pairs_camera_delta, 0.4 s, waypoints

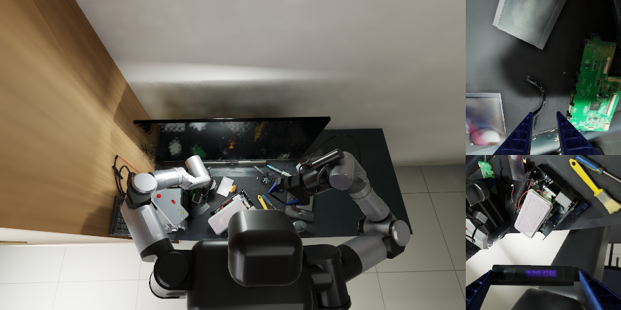R 184 169 939, -56 38 73, 78 55 31, 93. L -138 161 1236, 0 37 93, -94 -32 12, 28. Camera 1253, 0 -37 -93

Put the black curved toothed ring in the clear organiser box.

R: position x=+0 y=+0 z=+0 grip=-41 | L: position x=+1 y=+10 z=+28 rotation rx=-0.1 ry=-0.3 rz=-0.9 grip=-1
